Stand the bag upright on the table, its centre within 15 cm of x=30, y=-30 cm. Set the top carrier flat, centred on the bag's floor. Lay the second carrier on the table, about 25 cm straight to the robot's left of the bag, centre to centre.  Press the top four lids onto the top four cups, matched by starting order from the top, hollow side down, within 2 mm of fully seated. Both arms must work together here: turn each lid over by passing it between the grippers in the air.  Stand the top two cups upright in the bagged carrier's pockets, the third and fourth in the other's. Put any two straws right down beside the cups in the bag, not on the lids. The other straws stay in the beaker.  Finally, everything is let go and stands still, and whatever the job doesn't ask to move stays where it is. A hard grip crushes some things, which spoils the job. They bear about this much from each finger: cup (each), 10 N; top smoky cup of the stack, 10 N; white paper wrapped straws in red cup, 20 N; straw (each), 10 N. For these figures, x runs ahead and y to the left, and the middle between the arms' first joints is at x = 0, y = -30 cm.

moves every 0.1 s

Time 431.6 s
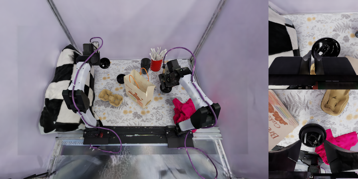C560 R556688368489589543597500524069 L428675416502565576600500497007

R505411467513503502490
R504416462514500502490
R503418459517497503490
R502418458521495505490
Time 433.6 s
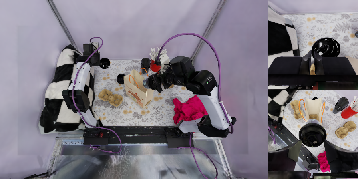C560 R527639343444561557571500570069 L428675416502565576600500497007

R497496501
R498497501
R499498500
hold
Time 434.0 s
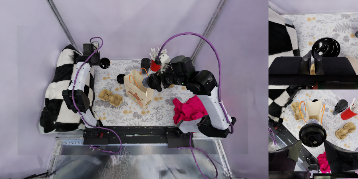C560 R527638344444559557571500570069 L428675416502565576600500497007

hold
hold
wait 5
R496502505
R491501510
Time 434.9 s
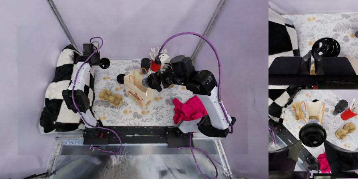C560 R526638344444560557571500570069 L428675416502565576600500497007

R478502522
R468501533
R459501542502500501490
R455501546502500502490
